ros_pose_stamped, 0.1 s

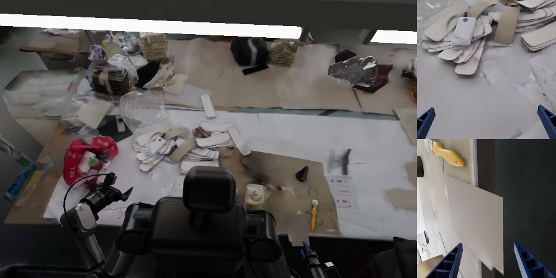R 49 -541 29, 83 1 -56, -56 -1 -83, 53. L 248 416 259, 77 -30 -57, -37 -93 -1, 101. Camera -192 -34 1362, 56 2 -83, 6 -100 1
right_pose: {position: {x: 0.0493, y: -0.5408, z: 0.0293}, orientation: {x: -0.629, y: 0.620, z: -0.332, w: 0.333}}
right_gripper: {position: 0.0528}
left_pose: {position: {x: 0.2477, y: 0.4159, z: 0.2589}, orientation: {x: 0.869, y: -0.170, z: 0.457, w: 0.081}}
left_gripper: {position: 0.1010}

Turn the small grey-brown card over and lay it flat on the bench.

right_pose: {position: {x: 0.0809, y: -0.5395, z: 0.0118}, orientation: {x: -0.627, y: 0.620, z: -0.330, w: 0.337}}
right_gripper: {position: 0.0524}
